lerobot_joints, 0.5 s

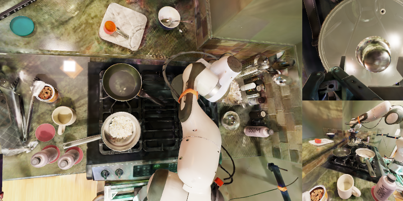R joints 18 32 -45 -90 26 111 -117, 643 -196 109, -1 1 -100, -100 9 1, 80. Camera 444 216 929, 13 -23 -96, -1 -97 23
{"j1.pos": 18.4, "j2.pos": 32.2, "j3.pos": -44.6, "j4.pos": -90.2, "j5.pos": 25.6, "j6.pos": 111.4, "j7.pos": -116.7, "grip.pos": 89}

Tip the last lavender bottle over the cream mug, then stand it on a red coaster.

{"j1.pos": 23.7, "j2.pos": 27.1, "j3.pos": -48.8, "j4.pos": -90.7, "j5.pos": 19.5, "j6.pos": 110.4, "j7.pos": -111.4, "grip.pos": 100}
